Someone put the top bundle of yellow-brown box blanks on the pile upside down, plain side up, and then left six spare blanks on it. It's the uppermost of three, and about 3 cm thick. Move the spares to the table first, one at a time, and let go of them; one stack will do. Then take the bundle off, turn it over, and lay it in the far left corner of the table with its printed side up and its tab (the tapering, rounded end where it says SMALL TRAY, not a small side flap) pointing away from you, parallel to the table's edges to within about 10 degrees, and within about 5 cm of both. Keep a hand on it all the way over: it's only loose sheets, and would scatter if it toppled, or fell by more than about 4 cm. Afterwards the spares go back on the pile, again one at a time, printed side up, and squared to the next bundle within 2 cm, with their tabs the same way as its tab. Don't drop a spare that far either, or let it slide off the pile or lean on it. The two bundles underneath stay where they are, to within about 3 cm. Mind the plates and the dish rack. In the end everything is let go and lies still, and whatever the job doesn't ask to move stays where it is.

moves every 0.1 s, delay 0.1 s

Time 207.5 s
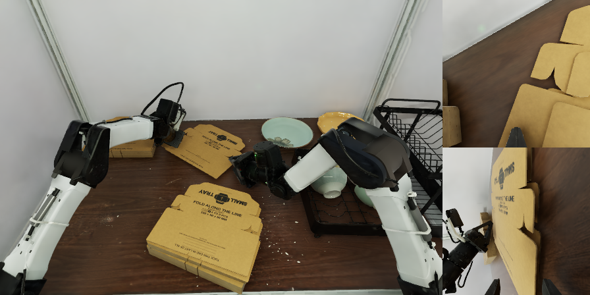C541 R503659411444541572530591472039 L445663455498572569589533468000

L498503499
L498503499
L498503499
L498503499
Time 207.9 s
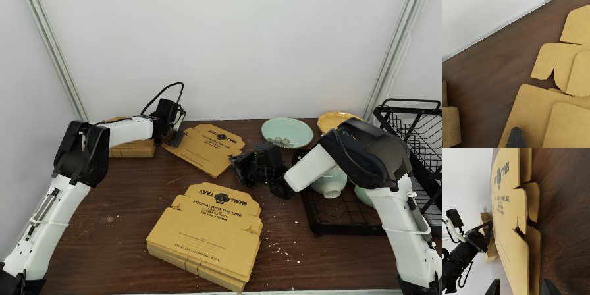C541 R503659411444541572530591472039 L445663455499572569589532468000

L498503499
L498503499
R498503503 L498503499
R496504507499500499500 L498503499
R493504510 L498503499
R491504512 L498503499
R491505510497500498500 L498503499
R492506510497500498500 L498502499
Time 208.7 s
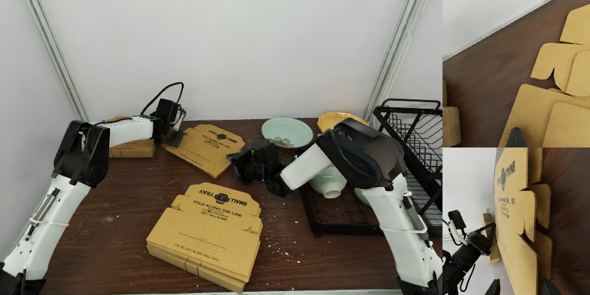C541 R500658415443539573529592474039 L445663455499572569589532468000

R494507508497500498500 L500494502500499501500
R495508506497500498500 L501485506502499500500
R495500504500500500500 L501476510505499499500
R495490504502499503500 L503468513508499498500
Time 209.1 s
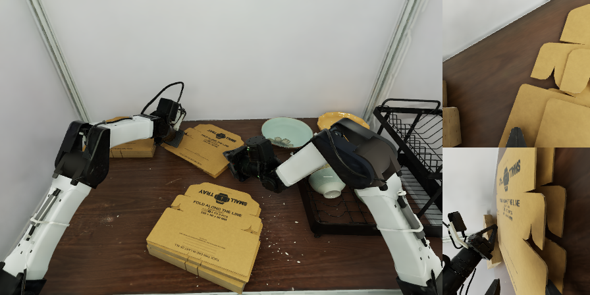C541 R498659418443539573529592473039 L445663456498573569589533468000

R497484502504499505500 L504457516511499497500
R498480502506500507500 L505447519515498496500
R498475500507499509492 L507437521518498495500
R500474499508499509492 L510429523520498494500
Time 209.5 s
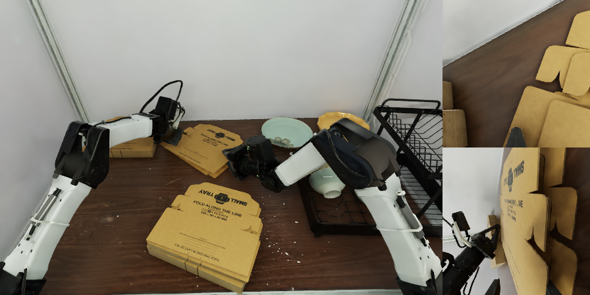C541 R497655419442534574525594477037 L444662457497572569589533469000

R502478497507499508483 L508422525522498493500
R503481496506499507488 L505415527523497492500
R504487496504499505472 L491420528522495493500
R505493496502500504479 L477425529520493494500
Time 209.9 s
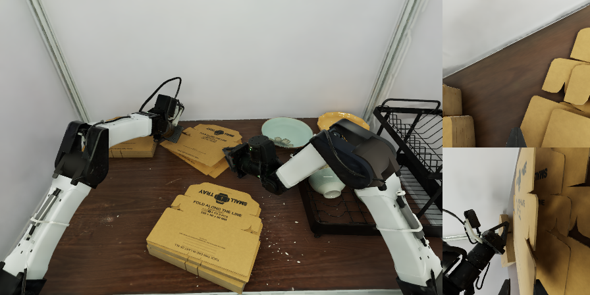C541 R497652419440526575519596482010 L443658460497568573590533472000

R506491495502500503490 L464429529519491494500
R507488494 L456430529518490495500
R509478490499499500500 L459434526517491496500
R510467486498499498500 L465438522515492496500
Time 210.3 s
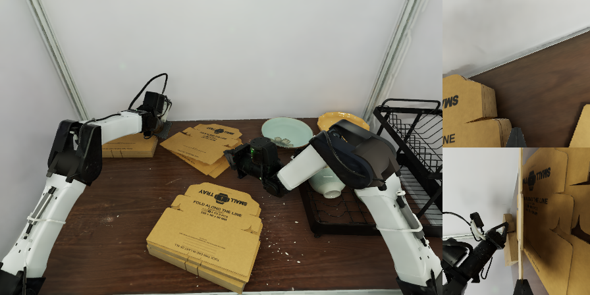C541 R497652418440525576517597482001 L430657465492566575592533480000

R514442479498497499499 L476440517514494497500
R515421475499495500499 L478441515513494498500
R516412458503493502499 L480442515513494498500
R517415445505491503499 L481443514513494499500
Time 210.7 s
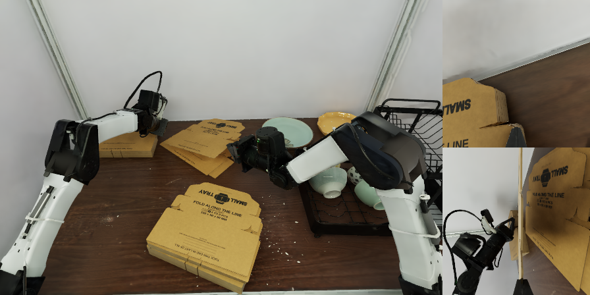C541 R500632412437523574516597484001 L427656466492565575593532482000

R518453426502490501499 L488445511512495499500
R515486416499489497499 L498445509512497499500
R511512408496488494499 L508446508512500498500
R510520407495489494499 L510448508511501497500
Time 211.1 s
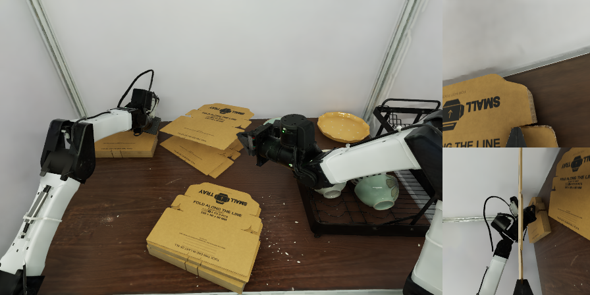C541 R506620390431521569516598487001 L421654468487564576593534488000

R515514412497492495499 L509453507511501497500
R518509417499495496499 L509465506508501498500
R518502422501498499499 L508485503505501499500
R518499425502499502499 L506504500
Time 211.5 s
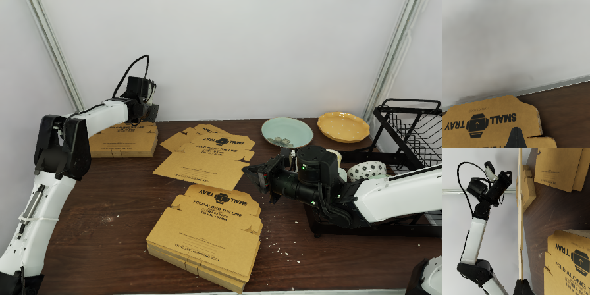C541 R509622361424523560520597487001 L422638470488555583594533492000

R513503431501498503499 L503517498497501500500
R509508438501497503499 L500519497496500500500
R507522453499497498499 L498519497496500500500
R507532464498497495499 L498519497496500500500
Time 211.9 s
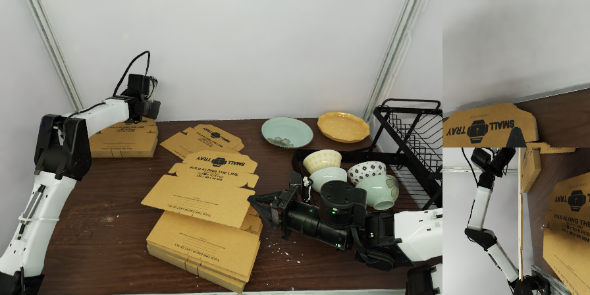C541 R509623338417520553518598491001 L423637470489554583594533491000

R508524482499500495499 L498519497496500501500
R508513493 L498516498496500501500
R506505500 L499512499
R506505501 L499511500
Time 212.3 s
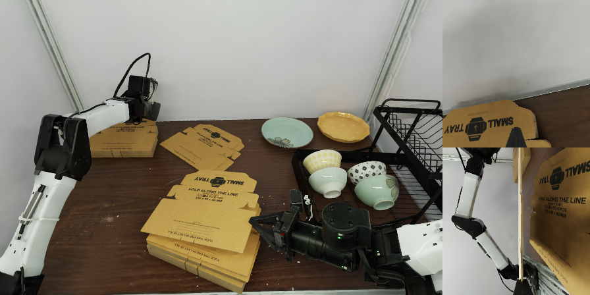C541 R510628334418523552521597490001 L423639470489555583594533491000

R505505500 L499511500
R505505499 L499510500
R505504499 L500507500
R503502499
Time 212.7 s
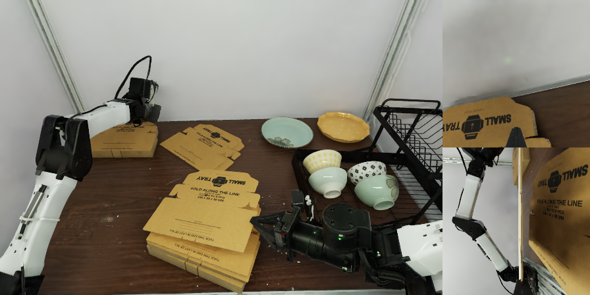C541 R511629334418524553522597490001 L423643469488558581594533490000

L500493501
L501490502
L500492502
L501492501
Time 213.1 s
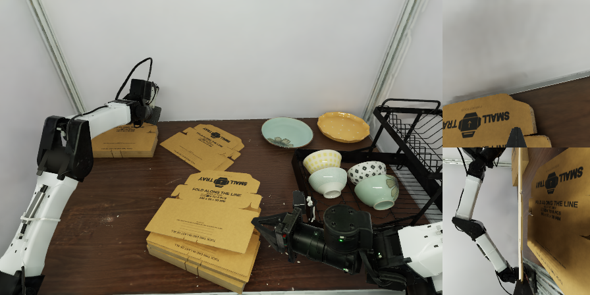C541 R512629334419524553522597490001 L423643469488558581594533490000

L500494501
L501496500
L500496500
L500496500
L500496500
R500502498500497502499 L501497500
R500504496501495505499 L501497500
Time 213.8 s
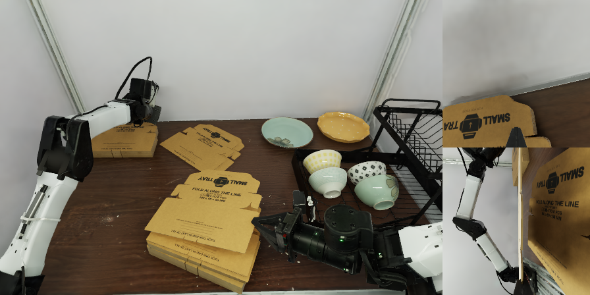C541 R512629334419523553521597490001 L423643469488558581594533490000

R500508497501496504499 L500497500
R498510499501497503499 L500497500
R498512501500499500499 L500497500
R499513502499500498499 L500497500
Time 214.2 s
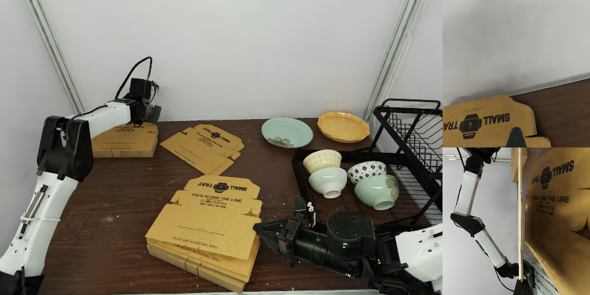C541 R512633333417522551520597491001 L423643469489558581594533490000

R500519502497500492515 L500497500
R501524502496500487515 L500497500
R502529502493500481529 L500497500
R503532501491500476518 L500497500
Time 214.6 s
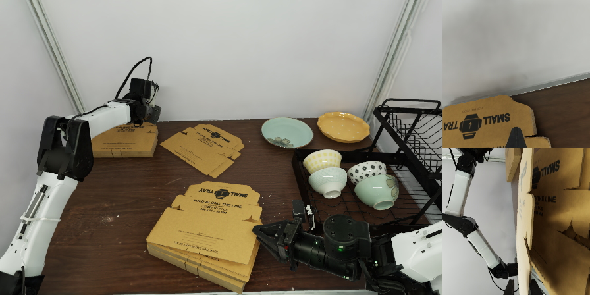C541 R513638332419530550528595488020 L423643469489558581594533490000

R501526502491500476519 L500497500
R503522501491500476509 L500497500
R505523500490500475505 L500498500
R507523500490500474500 L499498500
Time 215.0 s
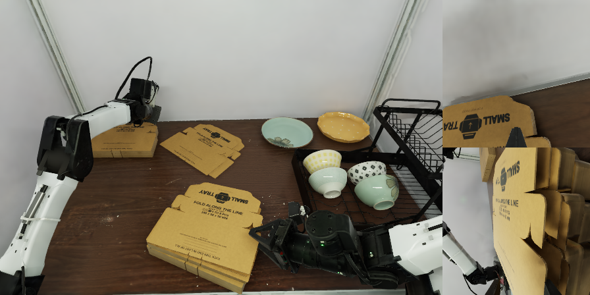C541 R513643332427549548546587482039 L423643469489558581594533490000

R507520500490500476500 L500498500
R507518500490500477500
R507516501491500480500
R506512502493501484500
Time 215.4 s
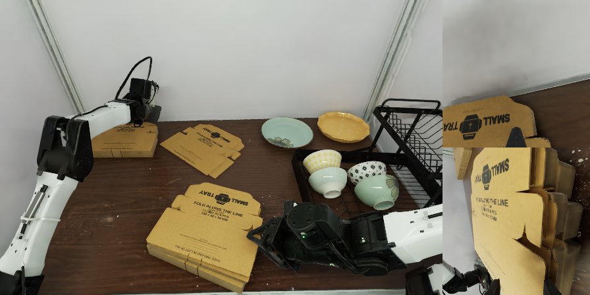C541 R513645332436563544560576478039 L423643470489557581594533490000

R507506501495501489500
R507501501496501493500
R510497500497501496500
R511492499
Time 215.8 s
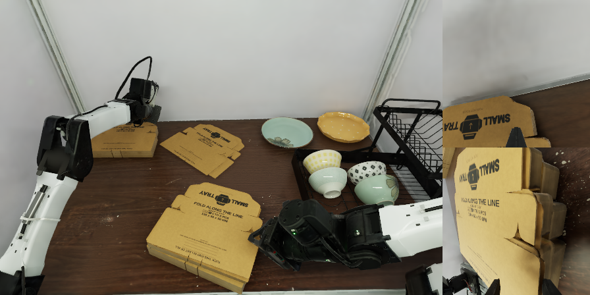C541 R515647332441569542566571475039 L423642470489557581594533490000

R511481499499501503500
R512477498500501505500
R510485499
R509497499
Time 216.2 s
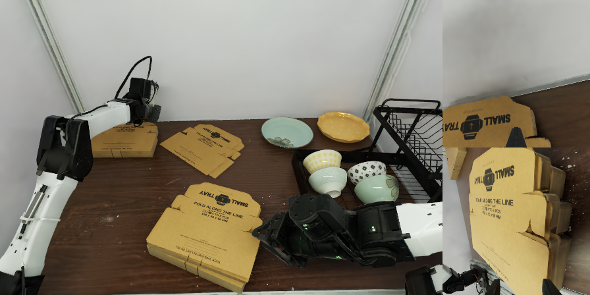C541 R516637331435562544559577477039 L423642470489557581594533490000

R509510499498500494500
R508514499497500493500
R507513500497500494500
R507512500498500494500
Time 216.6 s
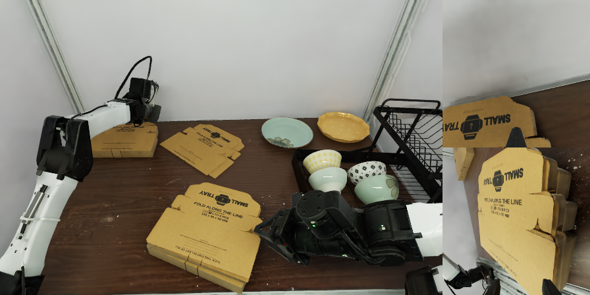C541 R517637331436563544559577477039 L423642470489557581594533490000

R506511500498500495500
R504508501498500496500
R502505501
hold
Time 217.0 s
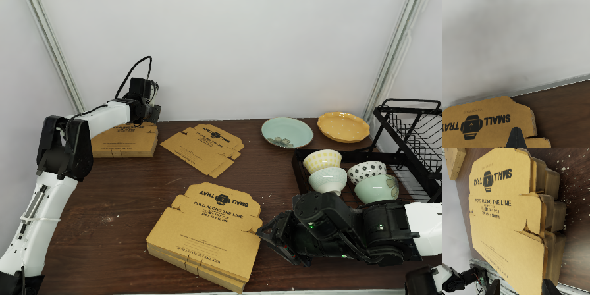C541 R518640331439567542563574475039 L423642470489557581594533490000

hold
R498497500
R499497500
R499497500
R499497500
R499497500
R499497500
R499497500
R499497500
R492488515501499502500 L510505493498501500500
R486480529502497503500 L520509487497503500500
